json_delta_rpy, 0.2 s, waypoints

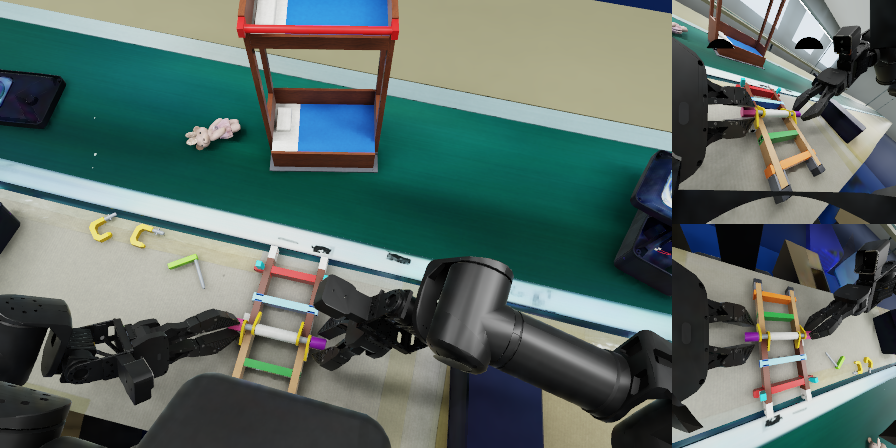R 238 7 42, -21 50 -84, 97 0 -23, 37. L 227 183 42, 53 -69 -50, -72 -5 -69, 22. Camera 126 -43 881, 38 10 -92, 25 -97 0

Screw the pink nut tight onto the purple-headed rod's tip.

{"right": {"position": {"x": -9.8, "y": 0.1, "z": -1.6}, "rotation": {"roll": 0.4, "pitch": -13.5, "yaw": 0.4}}, "left": {"position": {"x": -0.1, "y": 0.0, "z": 0.1}, "grip": 0.00}}
